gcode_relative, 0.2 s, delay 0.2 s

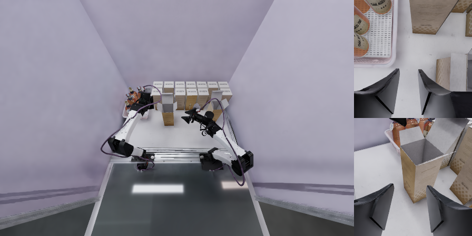R 265 -57 309, 49 87 -2, 87 -49 -1, 54. L 381 236 283, 80 7 -60, 7 -100 -2, 32. Camera -165 11 956, 53 -1 -85, 0 -100 1

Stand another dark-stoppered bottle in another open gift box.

T1 G91 G1 X0.0 Y0.0 Z0.0 A0.0 B0.0 C0.0 S52.6
T2 G91 G1 X23.1 Y15.7 Z-9.6 A0.4 B-3.5 C1.2 S39.1
